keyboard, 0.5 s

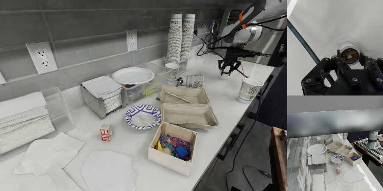R 558 393 879, 1 100 2, -99 1 15, 45. Camera 432, 0 54 84, 100 0 0

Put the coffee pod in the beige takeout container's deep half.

> a35 r46 s30 x40
